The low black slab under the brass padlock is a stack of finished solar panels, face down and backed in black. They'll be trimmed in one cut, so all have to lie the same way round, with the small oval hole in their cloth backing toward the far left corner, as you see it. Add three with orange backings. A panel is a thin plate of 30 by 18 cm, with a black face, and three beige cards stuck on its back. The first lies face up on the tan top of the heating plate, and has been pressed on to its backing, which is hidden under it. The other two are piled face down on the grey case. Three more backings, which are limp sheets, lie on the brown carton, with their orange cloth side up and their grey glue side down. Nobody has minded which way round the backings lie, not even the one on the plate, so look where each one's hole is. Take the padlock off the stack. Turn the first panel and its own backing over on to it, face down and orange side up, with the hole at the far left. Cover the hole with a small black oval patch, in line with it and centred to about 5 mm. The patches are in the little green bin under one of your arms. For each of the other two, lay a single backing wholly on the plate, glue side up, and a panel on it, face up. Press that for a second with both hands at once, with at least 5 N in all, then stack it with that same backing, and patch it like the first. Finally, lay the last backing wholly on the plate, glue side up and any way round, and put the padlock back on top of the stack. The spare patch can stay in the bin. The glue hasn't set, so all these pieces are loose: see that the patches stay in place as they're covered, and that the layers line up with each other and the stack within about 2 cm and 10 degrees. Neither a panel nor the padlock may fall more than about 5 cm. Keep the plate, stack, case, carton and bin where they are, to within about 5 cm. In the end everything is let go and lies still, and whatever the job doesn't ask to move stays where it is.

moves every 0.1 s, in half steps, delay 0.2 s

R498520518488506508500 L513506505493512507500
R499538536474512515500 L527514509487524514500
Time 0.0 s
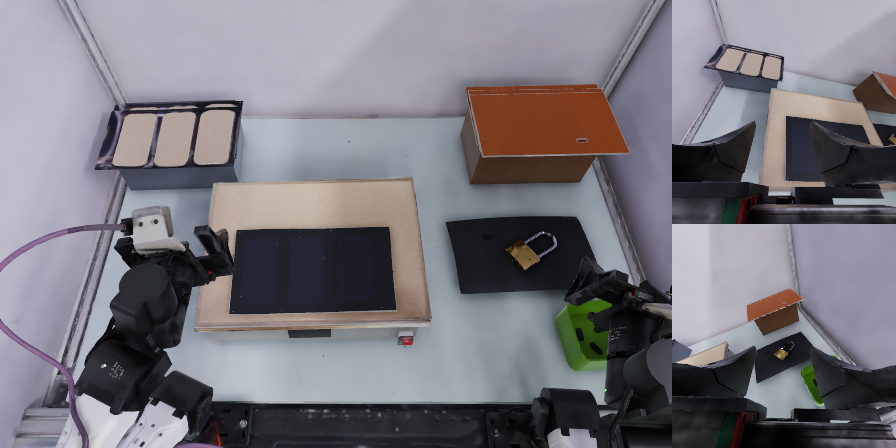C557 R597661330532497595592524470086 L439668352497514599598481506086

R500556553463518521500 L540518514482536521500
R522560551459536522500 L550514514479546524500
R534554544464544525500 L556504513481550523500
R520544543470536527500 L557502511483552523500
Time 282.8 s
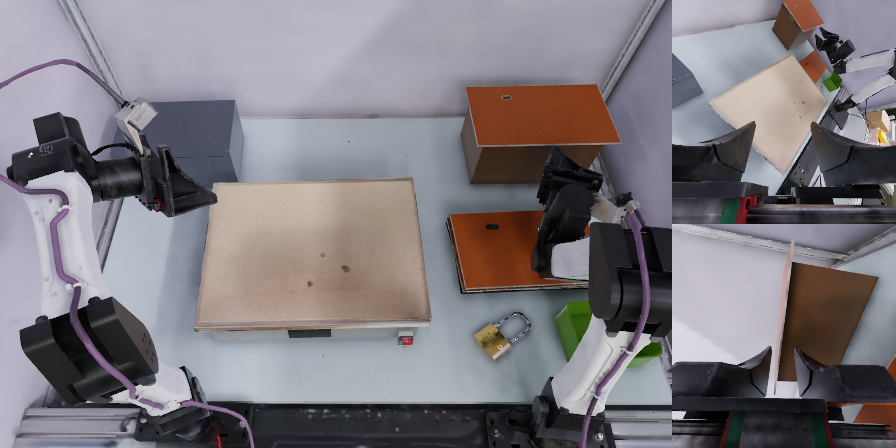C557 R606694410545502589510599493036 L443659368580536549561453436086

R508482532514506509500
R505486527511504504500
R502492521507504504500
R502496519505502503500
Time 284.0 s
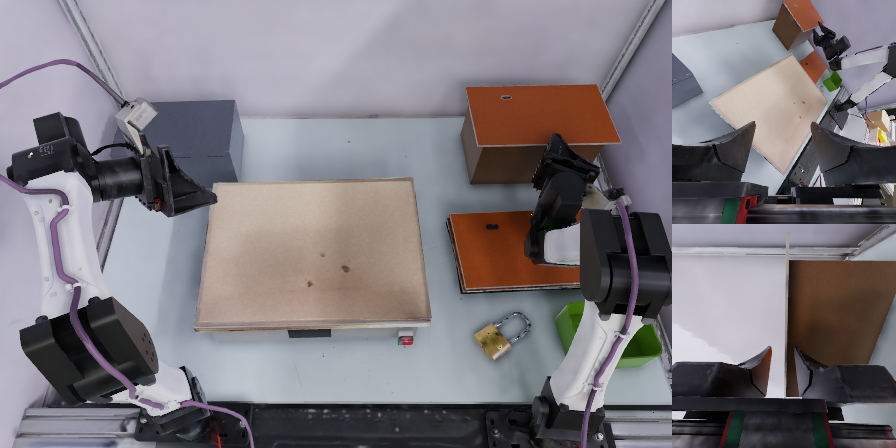C557 R607692418549498587501600501036 L443659368580536549561453436086

R500510508
R499508506
R499506504
hold
hold
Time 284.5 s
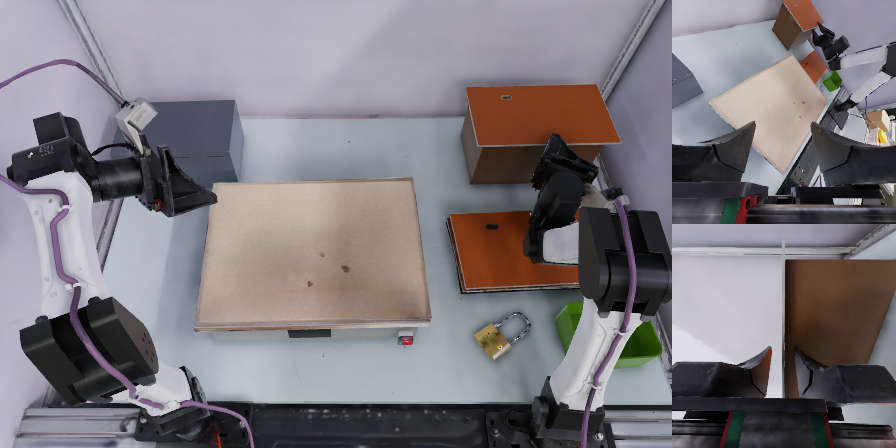C557 R607693419549499587500600501036 L443659368580536549561453436086

hold
hold
hold
R500500500500500500464
R500500500500500500464
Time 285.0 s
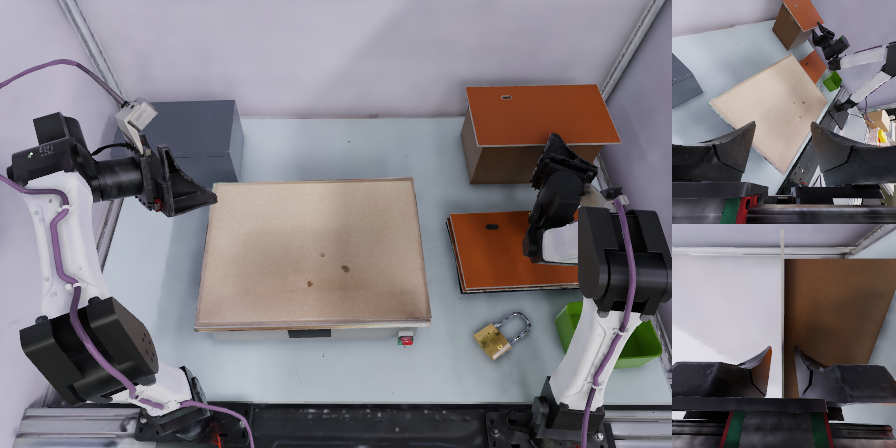C557 R607693419549499587500600501036 L443659368580536549561453436086

R500500500500500500476
hold
hold
hold
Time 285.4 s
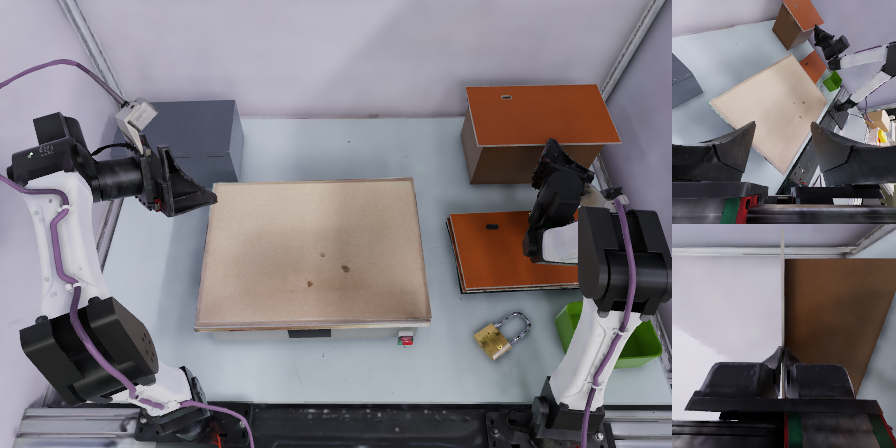C557 R607693419549499587500600501003 L443659368580536549561453436086

R500480498
R500458498
R500436498499500494497
R501416496498500487497
R499396494504500472497
R499384494506500460497
R499378494506500452497
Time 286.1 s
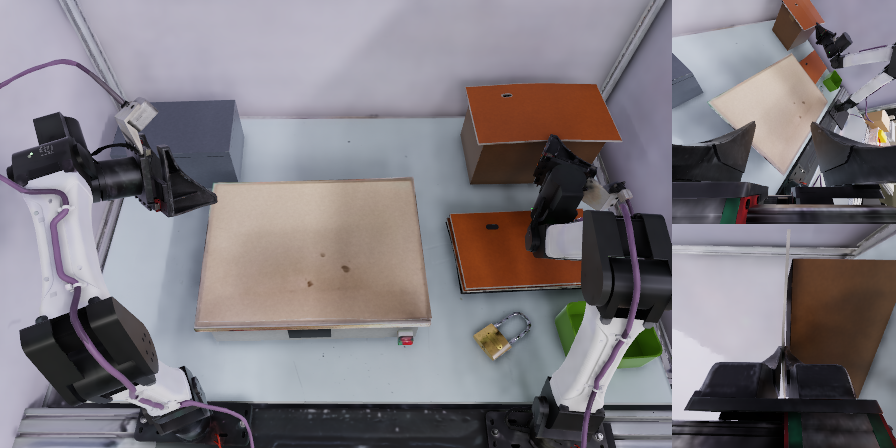C557 R607689419549501587502600498003 L443659368580536549561453436086

R499376494507500446497
R497394493506500458497
R495418493508498471497
R493440493507498483497
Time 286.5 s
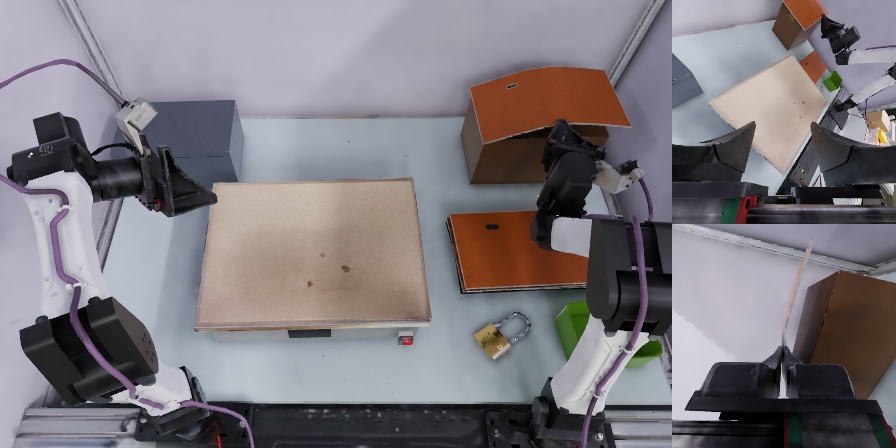C557 R608677420548491587523597497003 L443659368580536549561453436086

R493452493508496489497
R493452493510496492497
R493452493510496492497
R493454493509496494497
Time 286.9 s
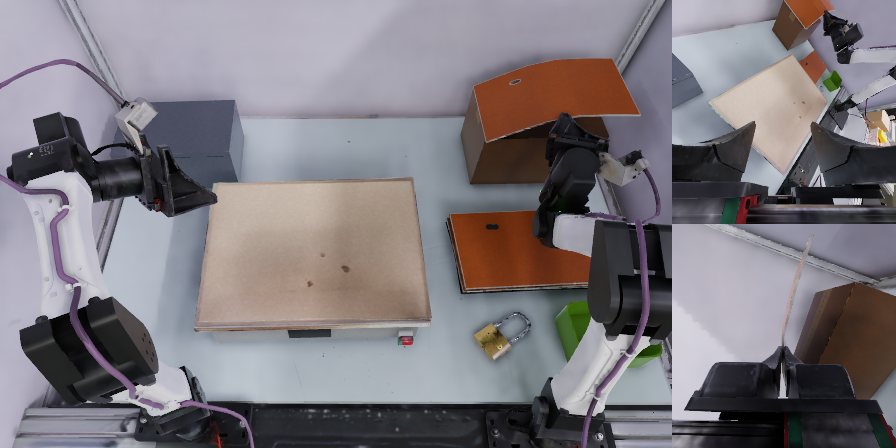C557 R608675420548490587528596496003 L443659368580536549561453436086

R495460493509498496497
R496474497507498497497
R500490500
hold
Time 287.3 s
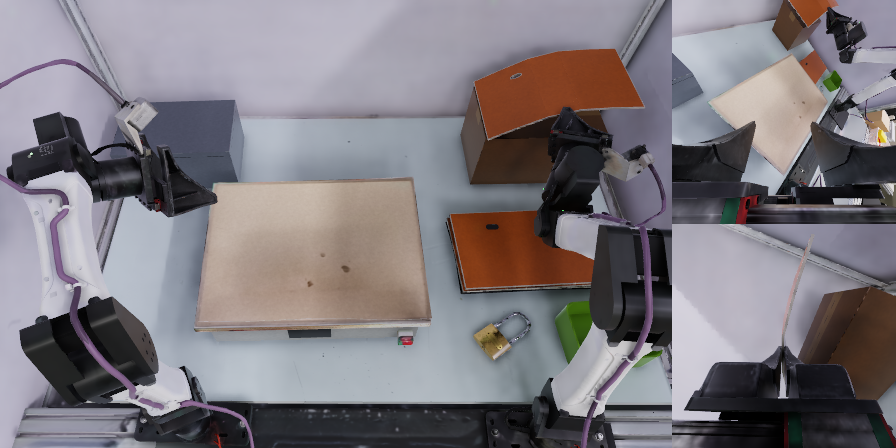C557 R607669419546485587530595500003 L443659368580536549561453436086

hold
hold
R478480485495496487497
R453456470489492473497
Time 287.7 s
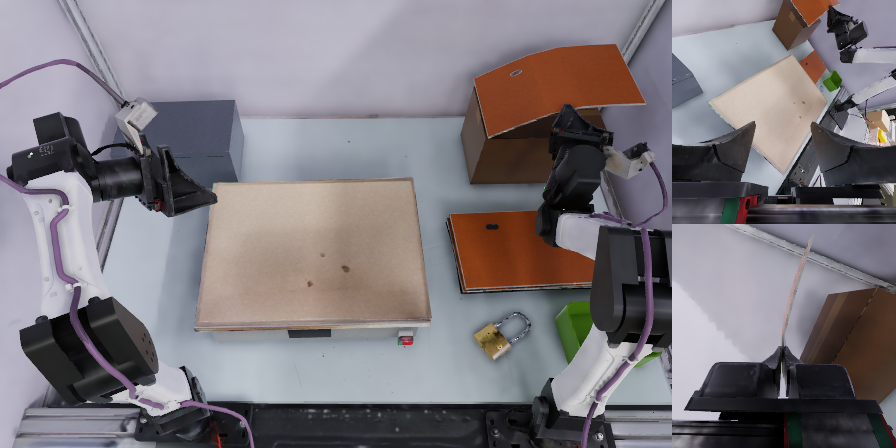C557 R606669419546484588531595501003 L443659368580536549561453436086

R431438456484486460497
R419438447477484453497
R417472448469484449497
R421512456459486449497
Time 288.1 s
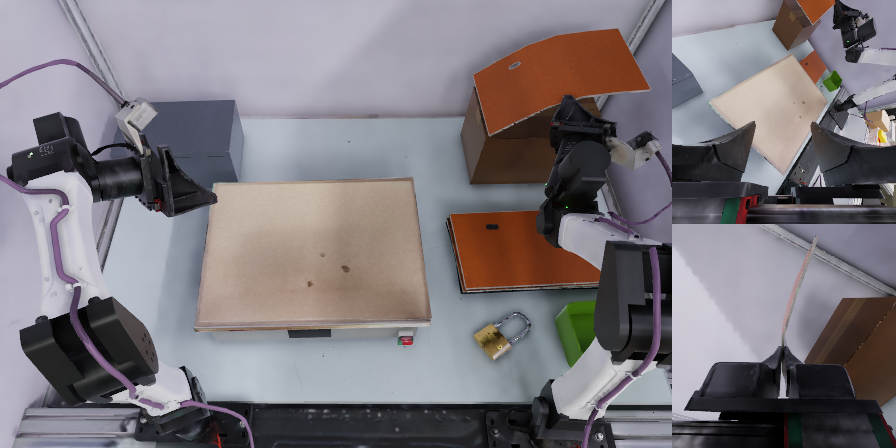C557 R601657415541478589542591504003 L443659368580536549561453436086

R446552477459492461497
R445562479457492461497
R442560474458492457497
R430552463457488451497
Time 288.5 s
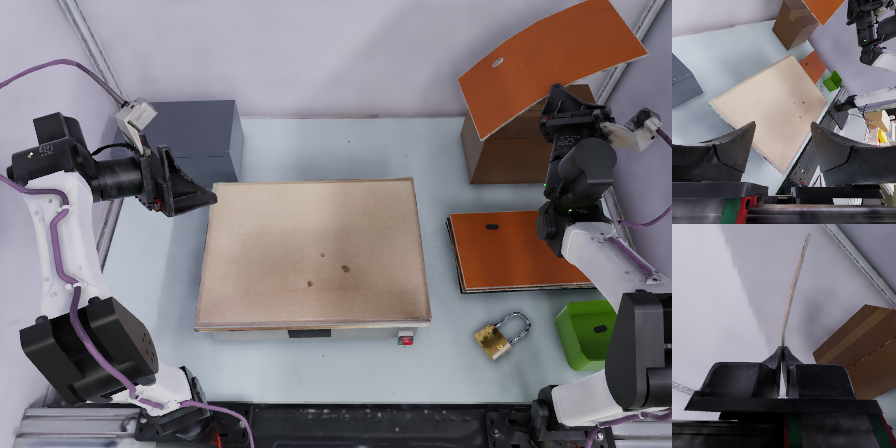C557 R588645407528475593561579503003 L443659368580536549561453436086

R422536454462486447497
R422530452462486445497
R425536456460488445497
R427538459459490443497
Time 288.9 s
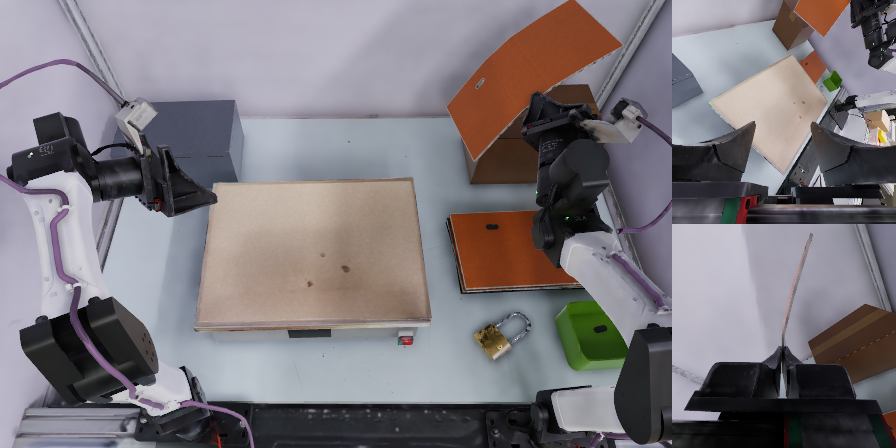C557 R577643400517479596577564500003 L443659368580536549561453436086

R431530459460490443497
R435522456463492441497
R442518456465494442497
R442520456465494440497
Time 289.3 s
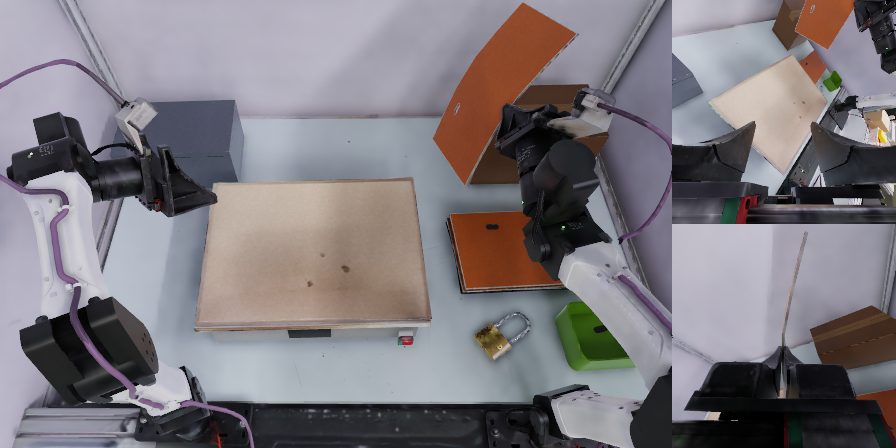C557 R563642393502488599591542503003 L443659368580536549561453436086

R444524456465496440497
R446528454468496438497
R448532455470496439497
R452538456476496438497
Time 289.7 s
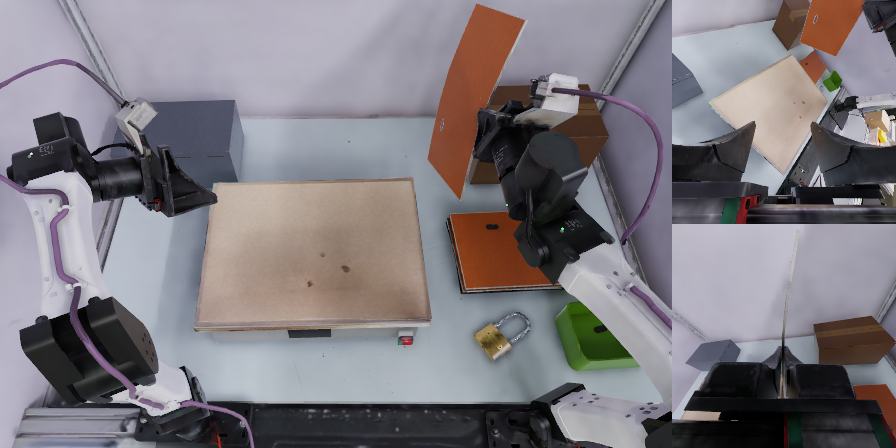C557 R550637386491497600598520509003 L443659368580536549561453436086

R453540460482494437497
R453548462489494434497
R452550466495492436497
R450550465499490436497
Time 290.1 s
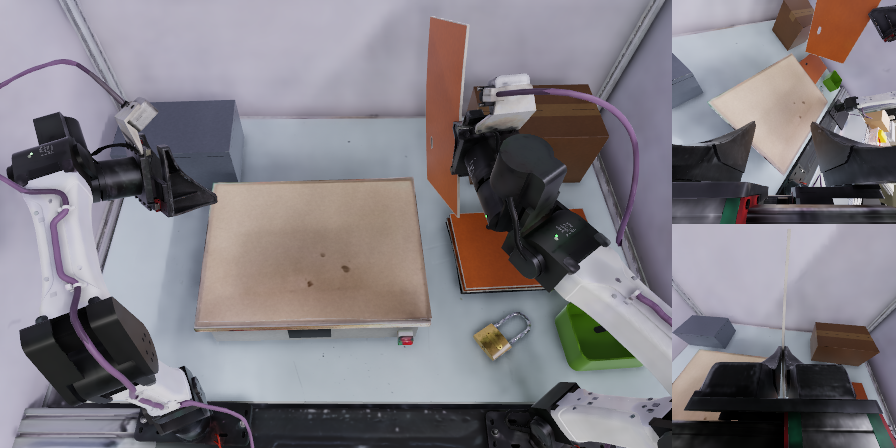C557 R539636377483504598598495518003 L443659368580536549561453436086

R449556467501490437497
R449564469501490437497
R445570470503490435497
R442572472504488438497
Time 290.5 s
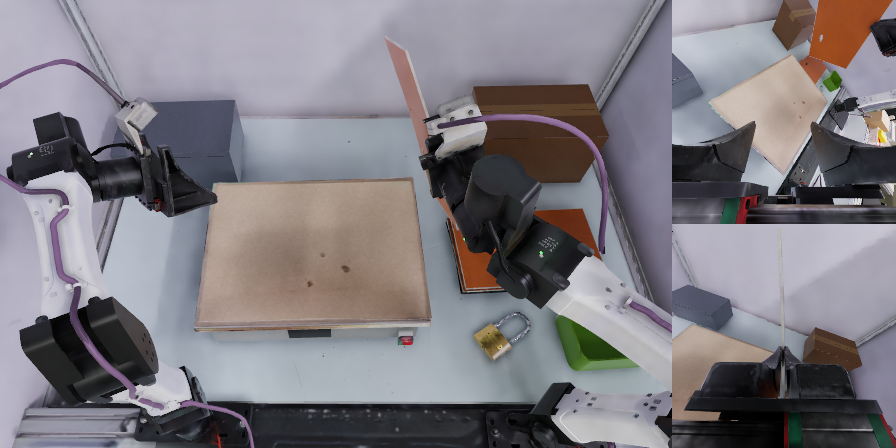C557 R529638370473505596591470527003 L443659368580536549561453436086

R440574472506488438497
R438578471506488438497
R438578471506488438497
R438582471508488438497
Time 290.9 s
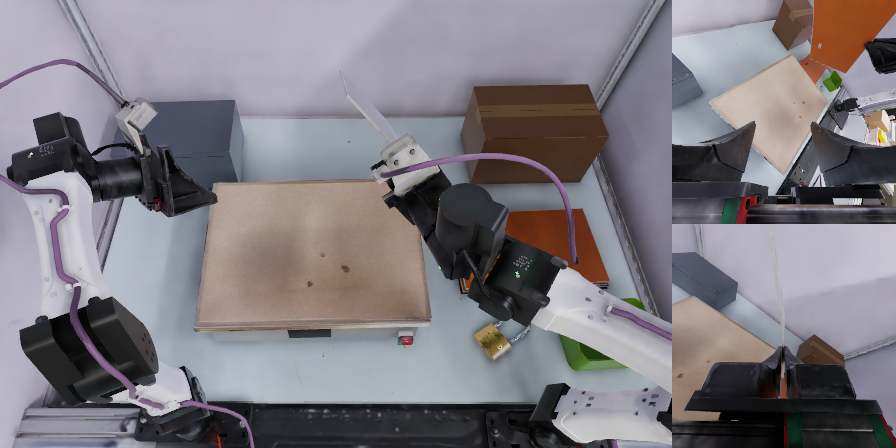C557 R519643363464508593577447535003 L443659368580536549561453436086

R441588470508488438497
R463578482506494452497
R463580482505494454497
R461580480507492455497
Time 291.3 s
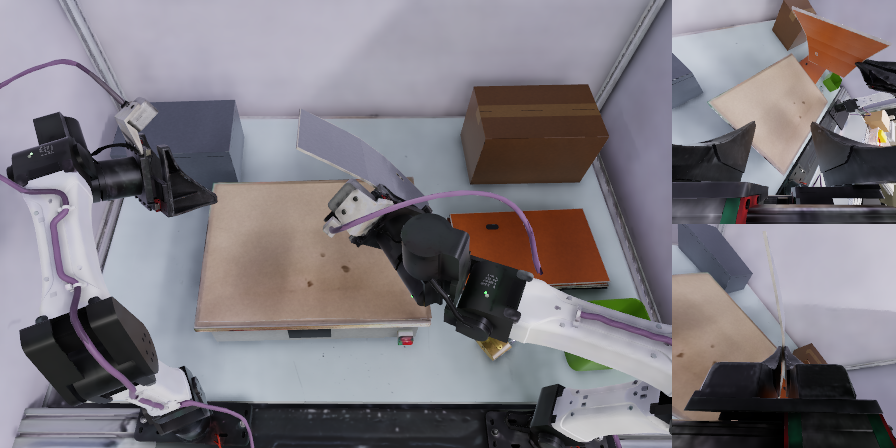C557 R508651357456513589557428539003 L443659368580536549561453436086

R467574483506496460497
R458584477505492456497
R456588477505492454497
R467580481504494460497
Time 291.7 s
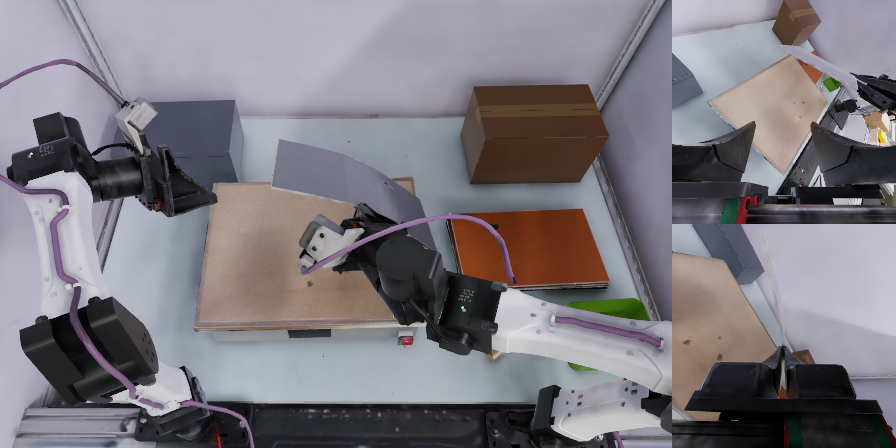C557 R502656353452516586542419539003 L443659368580536549561453436086

R466586479505494456497
R467586479507494456497
R467582479506494458497
R480572486505498466497
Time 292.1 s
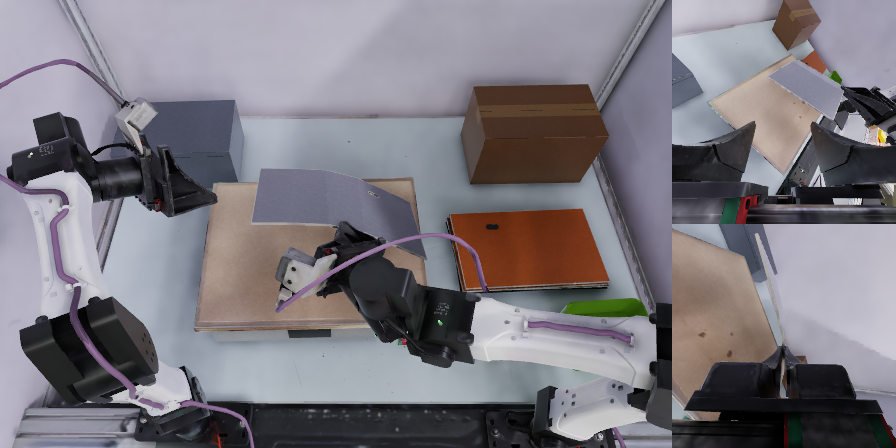C557 R495663350449521583526412539003 L443659368580536549561453436086

R488566489504500470497
R493560493503502474497
R491562492503502474497
R491562492501502474497
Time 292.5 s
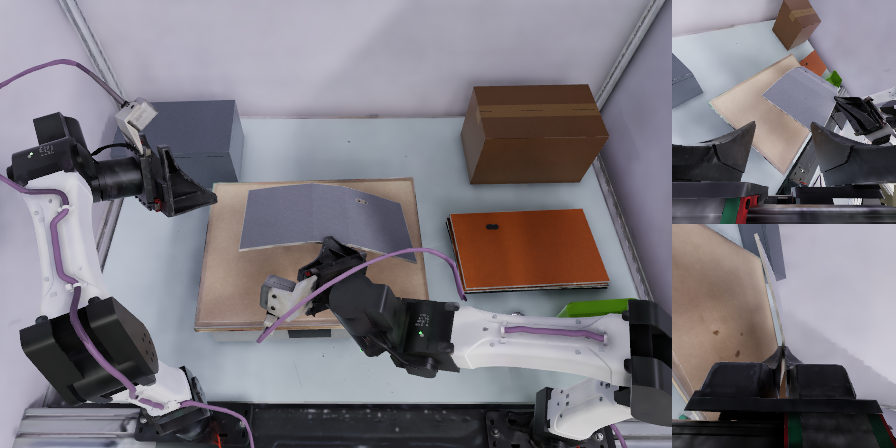C557 R491668347447524581515408537003 L443659368580536549561453436086

R493558493503502476497
R497552493502502478497
R499550496502502480497
R499550496502504480497
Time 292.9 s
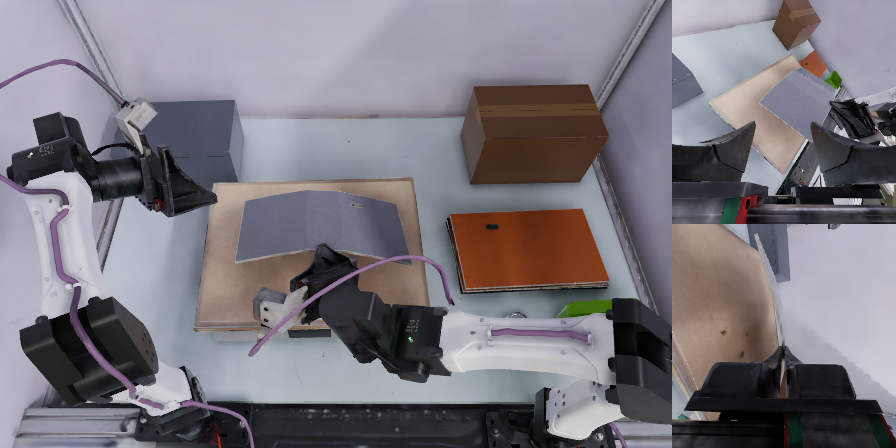C557 R488671345446527580507407536003 L443659368580536549561453436086

R499550496502504480497
R503548496502504482497
R506540499501506486497
R510536502500508488497
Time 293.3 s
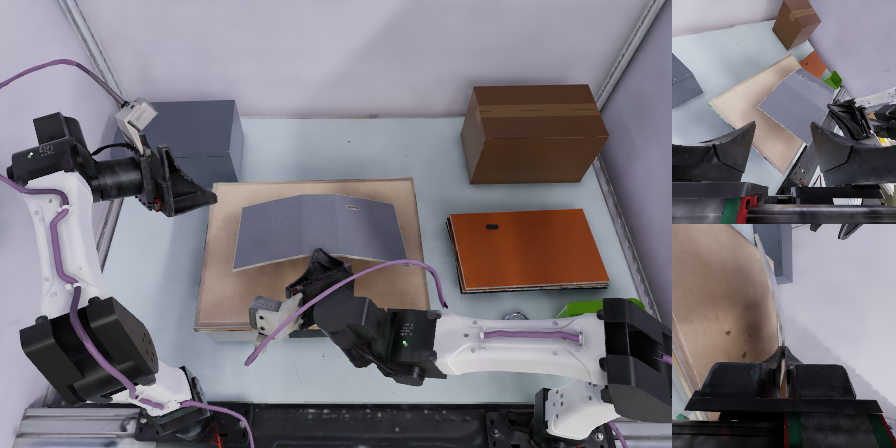C557 R486674344446529579503407536003 L443659368580536549561453436086

R510536502500508488497
R510536502500508488497
R510536502500508488497
R510534502498506489497
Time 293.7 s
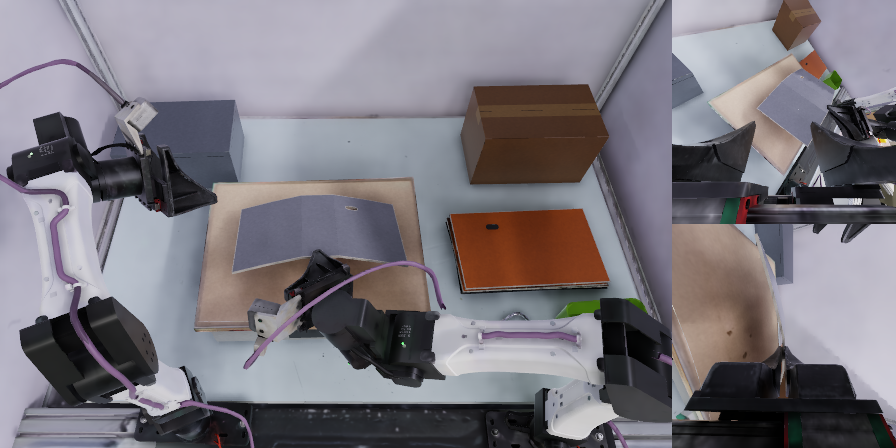C557 R486674344446529579502406535003 L443659368580536549561453436086

R510526502500504492497
R508516502499502496497
R506510501
R502504500
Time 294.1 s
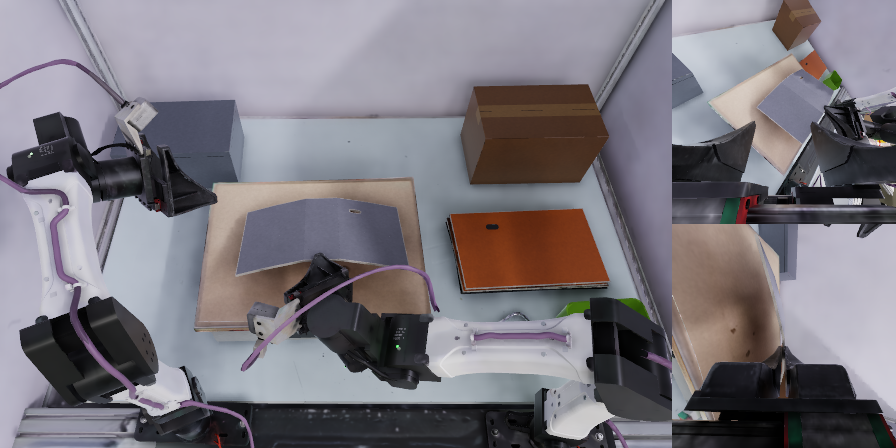C557 R487677344449530580499406535003 L443659368580536549561453436086

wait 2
R500522498
R500542498
R499560496
R495562497500500502497
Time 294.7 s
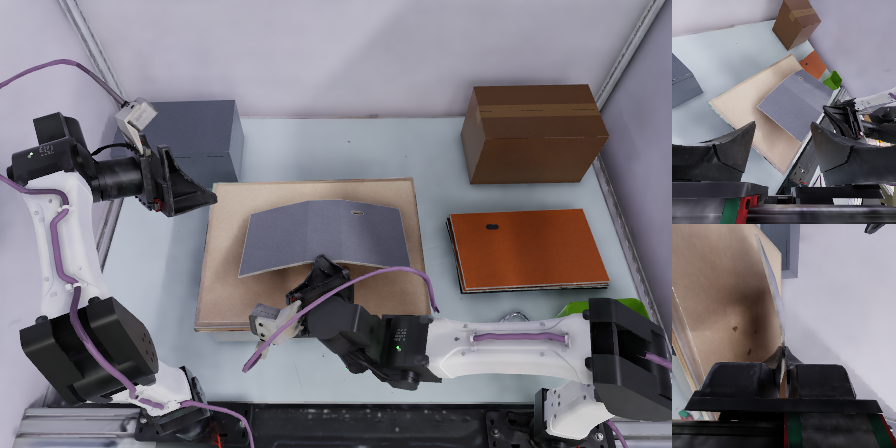C557 R488680344450532580497406535003 L443659368580536549561453436086

R490538498487500505514
R490516500474500509508
R490512498462498509518
R490508500454498507509
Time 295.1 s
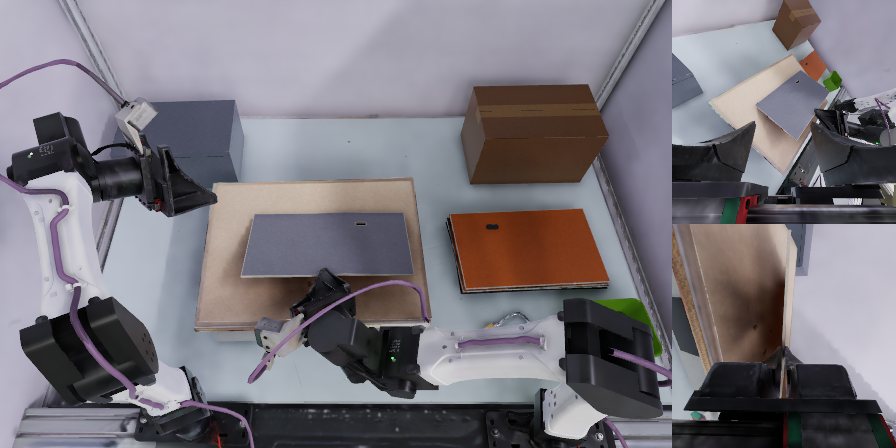C557 R488690343451536579495408538013 L443659368580536549561453436086

R493514496456498505508
R496522491456498503500
R497532485459498502500
R497534485461498500500
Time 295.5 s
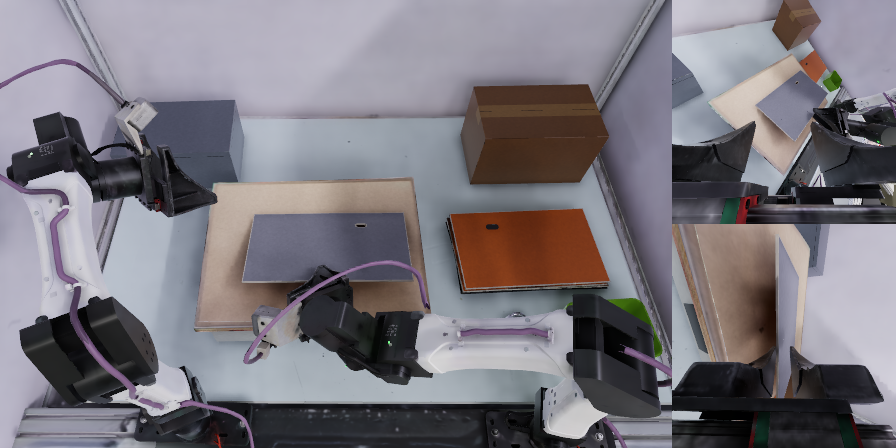C557 R488691343450548572498416554021 L443659368580536549561453436086

R496532487463498503500
R494532489463498503500
R495516476471498502500
R493500466479498504500
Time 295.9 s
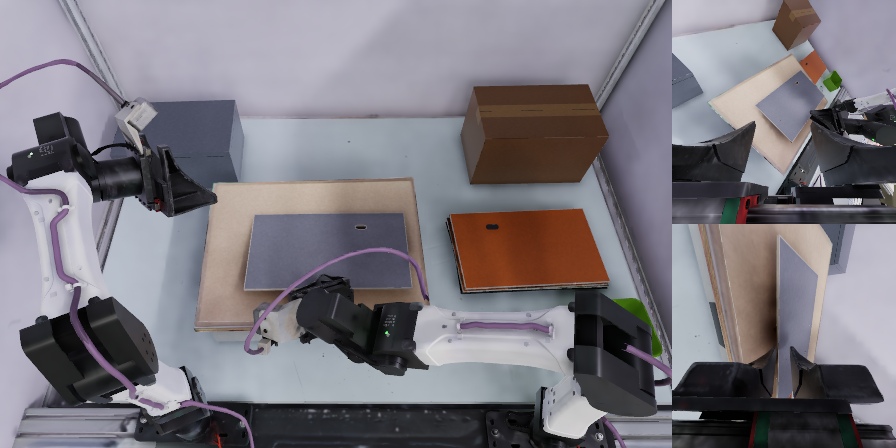C557 R488697341451559564497426567021 L443659368580536549561453436086

R493482464487498504500
R493470466491498504500
R491440472493498505500
R496412481495500505500
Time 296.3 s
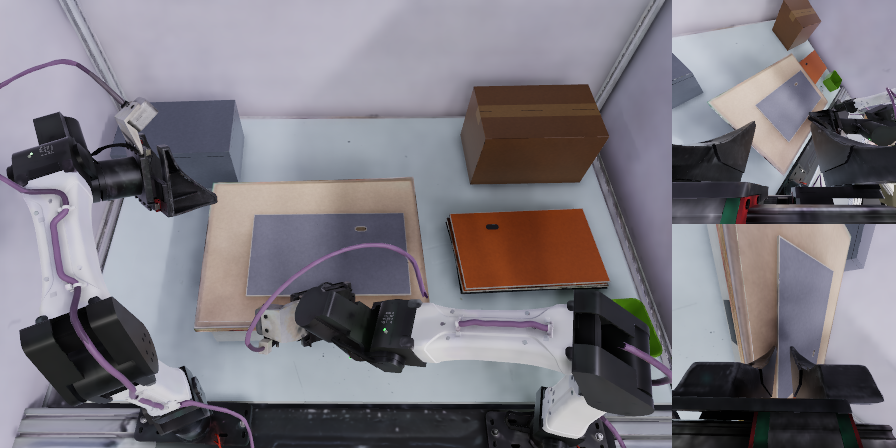C557 R488699338452564560496430572021 L443659368580536549561453436086

R498418491496500507500
R504438493499500506500
R511466494
R509476494
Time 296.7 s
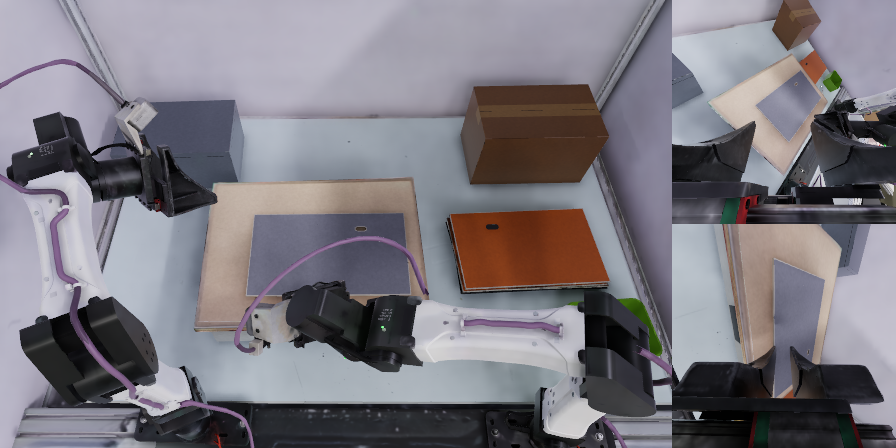C557 R486692336451564559497431572021 L443659368580536549561453436086

R507474495
R505472497
R500472498499500506500
R498474498498500508500
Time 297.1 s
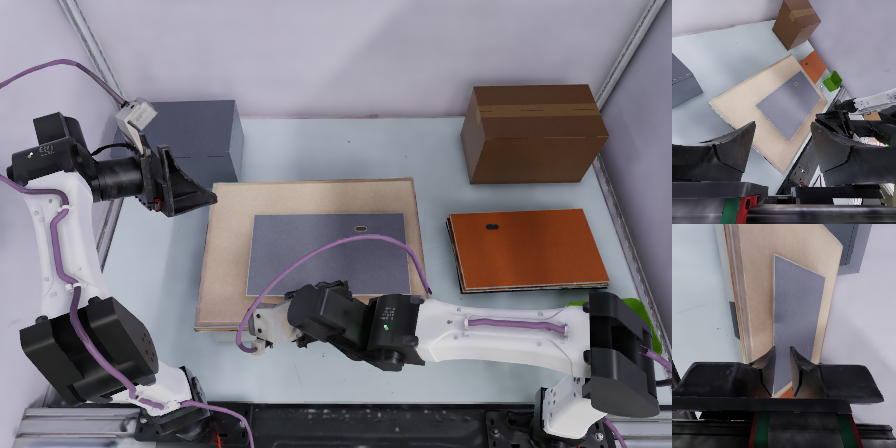C557 R488691336452565559496432573021 L443659368580536549561453436086

R496482499499500506500
R496496497
R496504497
R496506499
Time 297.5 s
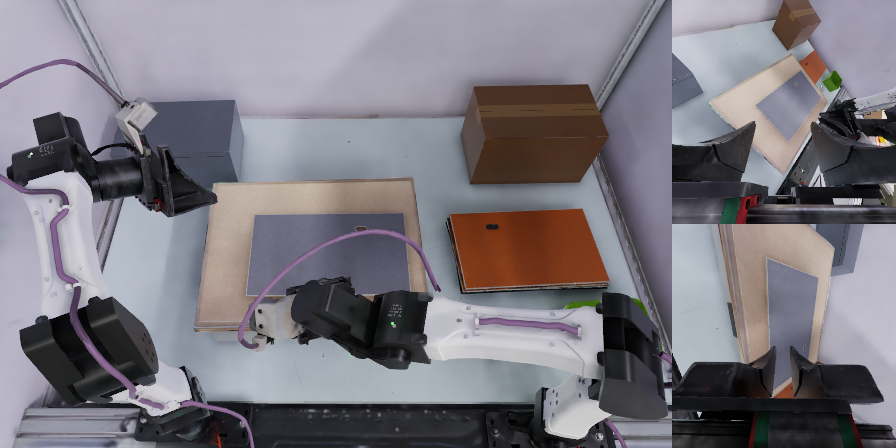C557 R488687336450563559498431573021 L443659368580536549561453436086

R498506500
R496506499
R496504499
R498504500
R498504500
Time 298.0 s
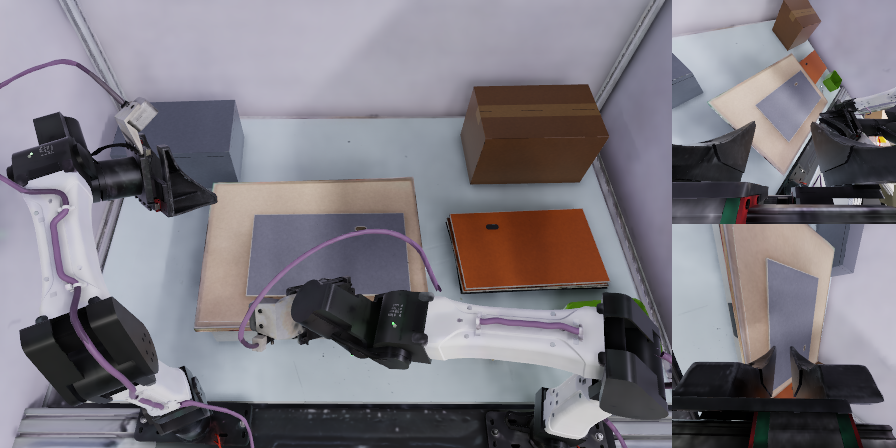C557 R488687336450564559498432573021 L443659368580536549561453436086

R498504500
R498504500
R500504502
R500506502
R500504500
R500504500
R500504500
R500504502
R529508498493496494510
R558510493486492489510
R584512490481488484508
R610510492479486482511
R617508489478484479511
